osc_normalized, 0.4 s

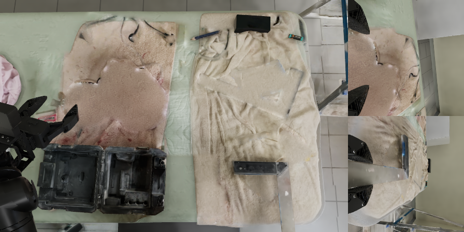R 59 -332 46, 95 -2 -32, -2 -100 0, 41. L 477 340 143, 77 -23 -60, -27 -96 2, 92. Camera 302 -2 853, 17 2 -98, 0 -100 -2

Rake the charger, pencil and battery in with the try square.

[-0.007, 0.001, -0.005, 0.002, 0.002, -0.007, 1.00, 0.000, 0.000, 0.000, 0.000, 0.000, 0.000, -1.00]
